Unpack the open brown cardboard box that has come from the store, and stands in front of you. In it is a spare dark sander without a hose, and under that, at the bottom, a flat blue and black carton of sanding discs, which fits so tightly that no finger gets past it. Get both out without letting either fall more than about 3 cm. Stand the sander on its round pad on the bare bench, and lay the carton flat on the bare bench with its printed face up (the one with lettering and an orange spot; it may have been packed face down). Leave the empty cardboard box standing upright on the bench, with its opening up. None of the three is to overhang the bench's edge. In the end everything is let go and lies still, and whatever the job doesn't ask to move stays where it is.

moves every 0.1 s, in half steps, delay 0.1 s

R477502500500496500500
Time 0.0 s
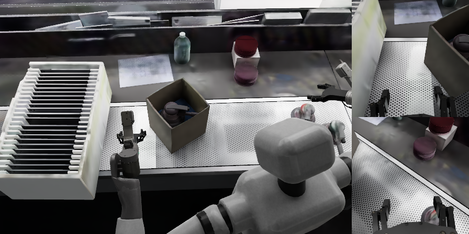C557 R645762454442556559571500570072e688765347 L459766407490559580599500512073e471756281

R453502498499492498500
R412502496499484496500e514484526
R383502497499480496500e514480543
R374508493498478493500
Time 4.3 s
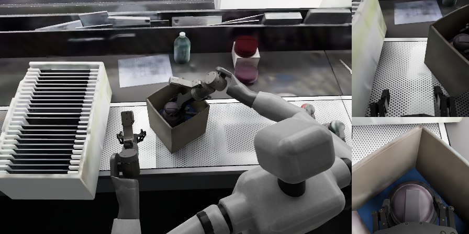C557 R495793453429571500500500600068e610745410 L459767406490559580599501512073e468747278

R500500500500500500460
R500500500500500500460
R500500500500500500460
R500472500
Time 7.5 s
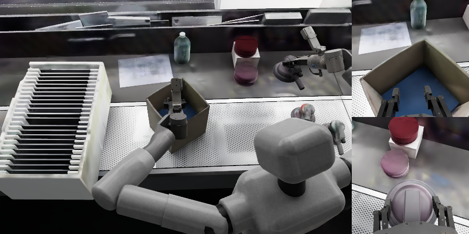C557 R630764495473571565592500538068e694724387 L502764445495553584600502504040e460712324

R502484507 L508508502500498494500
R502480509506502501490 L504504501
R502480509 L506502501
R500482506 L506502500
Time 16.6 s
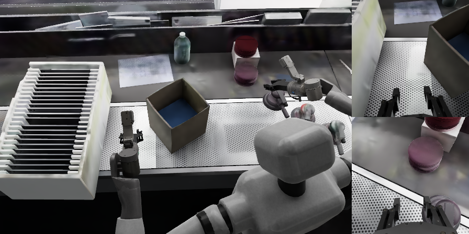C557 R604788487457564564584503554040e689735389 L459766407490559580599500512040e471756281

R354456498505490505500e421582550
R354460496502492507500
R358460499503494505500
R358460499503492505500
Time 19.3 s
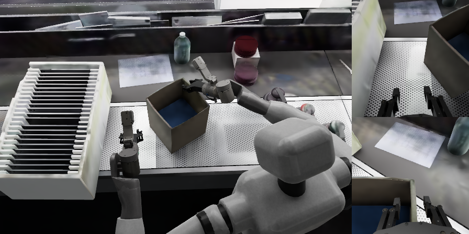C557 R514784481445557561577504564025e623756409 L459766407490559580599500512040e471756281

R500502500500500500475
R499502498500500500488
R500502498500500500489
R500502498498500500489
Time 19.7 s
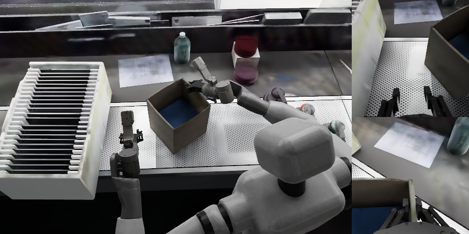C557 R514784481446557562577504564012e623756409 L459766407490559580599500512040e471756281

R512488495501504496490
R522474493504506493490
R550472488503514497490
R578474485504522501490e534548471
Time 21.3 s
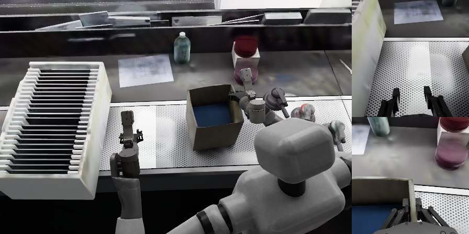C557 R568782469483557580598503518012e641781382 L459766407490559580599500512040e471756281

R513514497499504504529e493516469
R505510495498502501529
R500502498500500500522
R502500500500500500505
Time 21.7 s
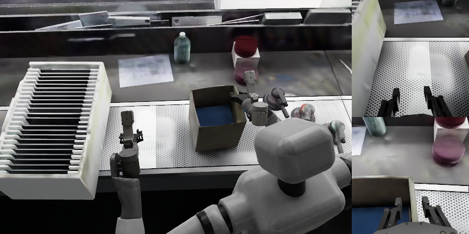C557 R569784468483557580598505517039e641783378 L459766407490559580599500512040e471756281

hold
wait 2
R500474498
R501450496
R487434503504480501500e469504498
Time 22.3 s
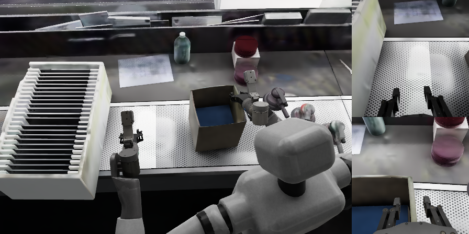C557 R570781468484558580598503518039e641783379 L459766407490559580599500512040e471756281

R476440506501460502500
R483460516504456499500
R486478521506456500500
R489496518505458497500e612430561
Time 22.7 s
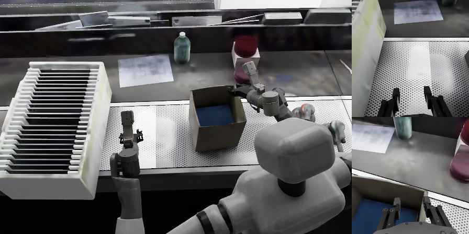C557 R563772468456556571587505550039e647777385 L459766407490559580599500512040e471756281

R491498518505464495500e605418559
R491500518505466495500
R489498518505466495500
R490500516503464495500
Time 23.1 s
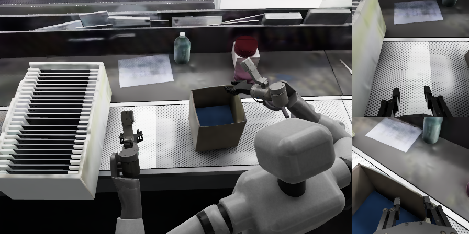C557 R559772470440555559571503570039e663765394 L459766407490559580599500512040e471756281

R488500515501464494500e533426539
R487500517500466492500
R487498517498464491500
R485496517496464491500
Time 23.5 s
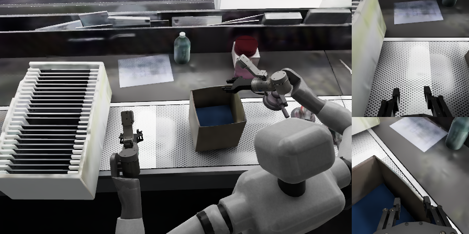C557 R554773471427558536545501589039e667750403 L459766407490559580599500512040e471756281

R485498519497464489500
R482496516497462489500
R480496515495460488500
R477496517495460488500
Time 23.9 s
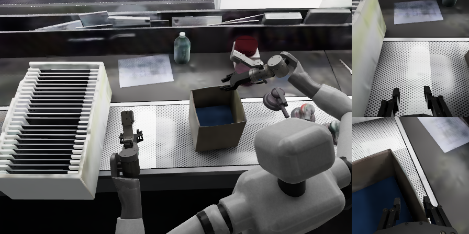C557 R551773472425565510516503599039e659739411 L459766407490559580599500512040e471756281

R477496519497460489500
R482496516496468491500
R486496515498476491500
R493496511499488496500
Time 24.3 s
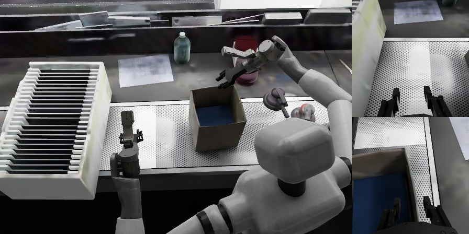C557 R547773474429570489490506599039e646731418 L459766407490559580599500512040e471756281

R496496507
hold
hold
hold
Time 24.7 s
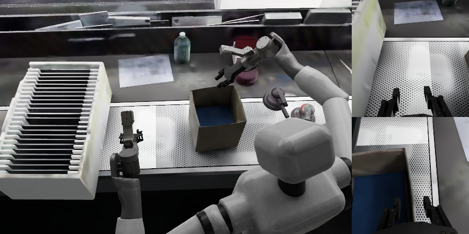C557 R547773474430570488490507599039e641729419 L459766407490559580599500512040e471756281

R492514498
R488530497502496500500
R484550492500492500500
R481562493499492498500
R485552494
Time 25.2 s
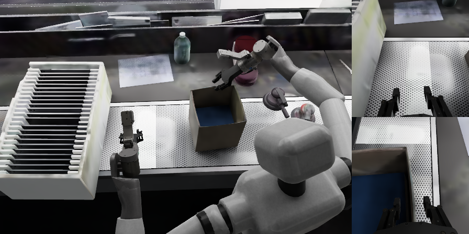C557 R544781473430570485485506599039e638731419 L459766407490559580599500512040e471756281

R491534496500498500500
R496516499500498500460
R500508500500500500460
R500502502500500500475
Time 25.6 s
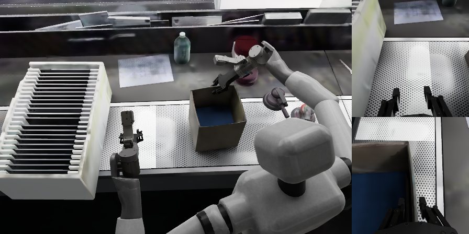C557 R542785473431570485484506599012e635733418 L459766407490559580599500512040e471756281

R500500500500500500489e500492502
R500500500500500500489
R502500500500500498489
hold
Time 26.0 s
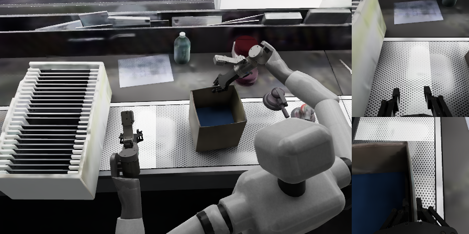C557 R542785473431570484484506599012e635732419 L459766407490559580599500512040e471756281

hold
hold
hold
hold
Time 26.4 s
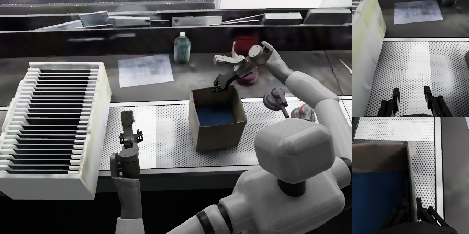C557 R542785473431571484484506599012e635732419 L459766407490559580599500512040e471756281

R500490500506500501490 L508506502501504502460
R500478500510500502490 L516510504505506503460
R500452502521498505490 L525516506505510503474
R497428503533498506490 L529518507505512503494e492462473
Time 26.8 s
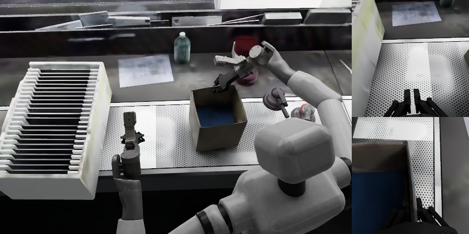C557 R543784473431571488484501599012e639732418 L461768408491557582600502509003e471755279

R501410504541492510490 L537524509507514504500e493462471
R503406503544486513490 L544532507507518506500
R511422507542478515490 L549536508509520506500
R513436505537468516490 L551534511509518506500
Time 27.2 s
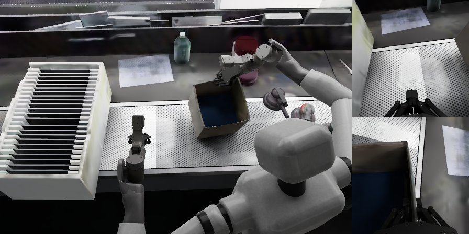C557 R545769474427568503475469592012e651729417 L470772410500550587600507496000e471751275

R517454506531468514490 L551534511507518504500
R518462511529470516490 L551532511509520506500
R523478508523472514490 L547534510509518506500
R524492504515472512490 L547536510509518504500
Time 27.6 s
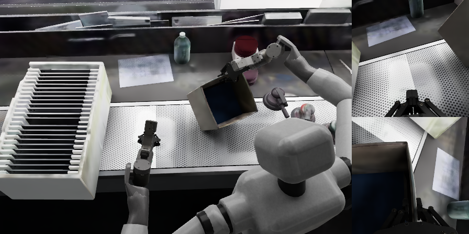C557 R550765473421562497458449575012e657728415 L480778413509543590598513484000e471750274

R529498483517482515490 L547534512509518506500
R530496464520494518490 L547532512509518506500
R535500445523498516490 L547530512509520504500
R538506441523500516490 L545532511509518504500
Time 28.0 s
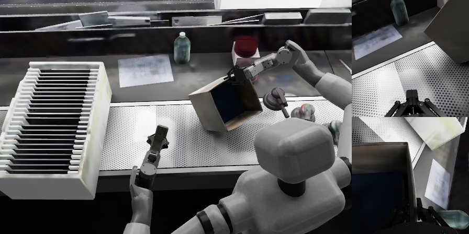C557 R556765468416554500458435563012e667730410 L491784416520537591594519471000e471752276

R543512435523498516490 L544530513509518506500
R547518429525498517490 L547530512509518506500
R546524431523500514490 L544528513511518505500
R543528437521500514490 L546530514511518505500
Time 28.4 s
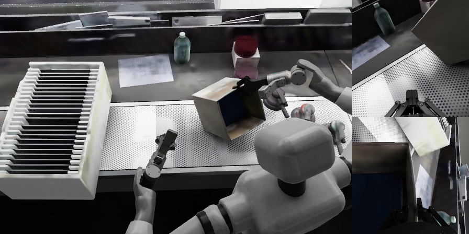C557 R564765455409541508468419548013e684730398 L500789418531531590588526460000e472757279

R541532442519500513490e550494440 L544530513511518507500
R538534446518500511490e542492447 L546528514509518504500
R537538450516502510490 L544528513509518504500
R537540454514502510490 L546528514511518507500
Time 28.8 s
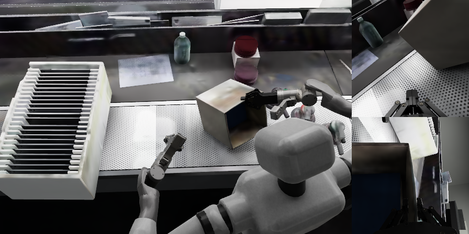C557 R571769444405528514478409534013e693727387 L510795421542526587580534451000e475763284

R536542455514500510490 L544530513511518507500
R536544457515500508490 L546530514509518504500
R533546459515502508490 L544530513509518504500
R533548461515504508490 L544528513511518507500
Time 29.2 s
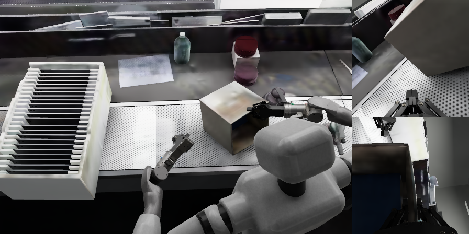C557 R577775435403517516486403521013e697725382 L520801424552521582571542444000e478769290

R533550461516502510490 L544530515511518507500
R533548459517502513490 L546530514509518504500
R534546457519502513490 L544530515509516504500
R534544455521502516490 L541530519509514506500
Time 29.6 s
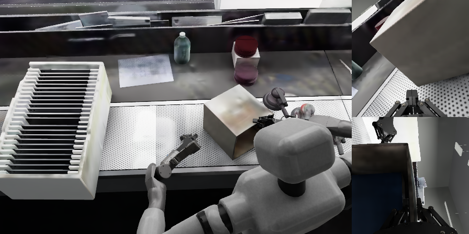C557 R584784426402506519495400506012e698726380 L529807426562518577561550439000e482775297

R536530449524500518490 L537530526505508503500
R538522441528500519490 L534530529502504500500
R544528431528500519490 L531532533
R548534423530500520490 L529532534
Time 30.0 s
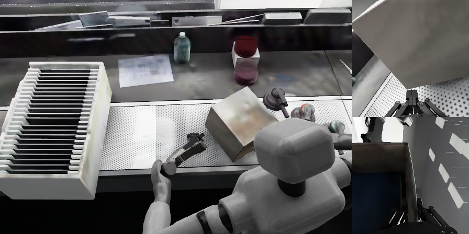C557 R591785415403484518513402482013e697730380 L537813432565517574558553437000e486779304

R538536439515500508490 L515518520
R527536457 L504506507
R520532468495498495490e506504485
R520532470495498495490e506504485
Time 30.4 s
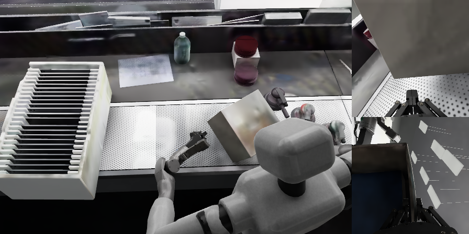C557 R597788406404476516519405474012e697734379 L539815435565517574558552437000e489781308

R518530476495500495490
R516530477496500493490
R513528481496500493490
R513528481495500495490
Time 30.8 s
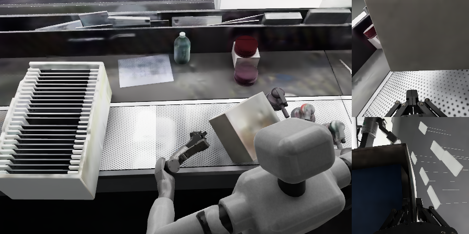C557 R599789403404476517519405474014e697734378 L539815435565517574558552437000e489781308

R510526486495500495490
R505522495495500495490
R505520497496500493490
R505520497498500493490
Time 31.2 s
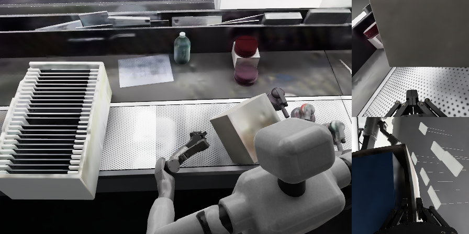C557 R600790402404476516519405475015e697734378 L539815435565517574558552438000e489781308

R502520499497500495490
R502520499497500495490
R502520499496502493490
R504520499496502493490
R504520499497500495490
